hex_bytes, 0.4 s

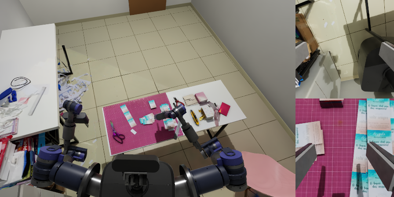R 111 1303 703, -18 86 48, 95 3 31, 61. L -516 1256 582, -2 100 -1, 100 2 -1, 90. Camera 1381, 0 83 55, 100 0 0

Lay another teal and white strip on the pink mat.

663B008C57CC80D868568800800800800800800015
